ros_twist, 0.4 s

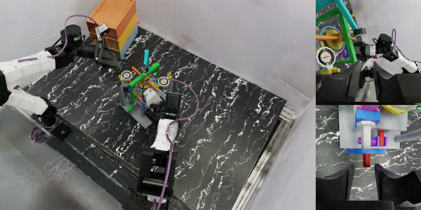R 291 -97 108, 28 66 -70, 96 -15 24, 43. L 293 111 298, 54 -84 -11, -26 -29 92, 26. Camera -167 -423 1105, 42 31 -85, 60 -80 1

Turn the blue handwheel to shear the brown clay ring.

right_twist: {linear: {x: 0.008, y: 0.007, z: -0.024}, angular: {x: 0.00, y: 0.00, z: 0.00}}
right_gripper: {position: 0.044}
left_twist: {linear: {x: 0.000, y: 0.000, z: 0.000}, angular: {x: 0.00, y: 0.00, z: 0.00}}
left_gripper: {position: 0.026}
